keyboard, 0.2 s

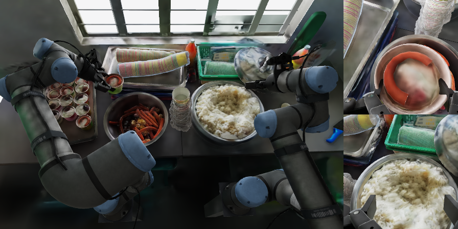R 365 645 543, -20 78 60, 97 7 23, 88. L -272 710 593, 54 82 19, 34 0 -94, 69. Camera 1081, 1 86 52, 100 -1 0

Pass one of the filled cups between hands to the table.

R> a17 f8 w12 i4 q7 j2 L> d54 r5 w9 e6 x1
